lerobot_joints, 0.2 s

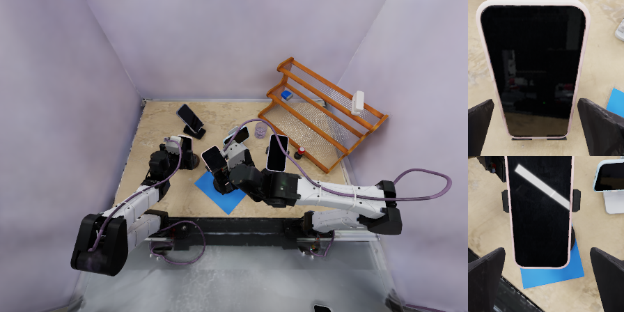R joints 77 74 65 -25 34 22, 164 30 248, 70 53 -48, 60 -80 -2, 89. L joints -9 60 15 24 6 0, 313 238 104, 89 -24 -38, -25 -97 4, 88. Camera -108 12 855, 48 0 -88, 0 -100 1
{"right_j1.pos": 77.1, "right_j2.pos": 73.9, "right_j3.pos": 64.5, "right_j4.pos": -25.4, "right_j5.pos": 34.3, "right_j6.pos": 22.0, "right_grip.pos": 100, "left_j1.pos": -8.5, "left_j2.pos": 60.2, "left_j3.pos": 15.1, "left_j4.pos": 23.7, "left_j5.pos": 6.1, "left_j6.pos": -0.1, "left_grip.pos": 99}

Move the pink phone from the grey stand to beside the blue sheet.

{"right_j1.pos": 77.5, "right_j2.pos": 77.3, "right_j3.pos": 63.3, "right_j4.pos": -22.2, "right_j5.pos": 34.9, "right_j6.pos": 22.1, "right_grip.pos": 100, "left_j1.pos": -8.5, "left_j2.pos": 60.2, "left_j3.pos": 15.1, "left_j4.pos": 23.7, "left_j5.pos": 6.1, "left_j6.pos": -0.1, "left_grip.pos": 100}
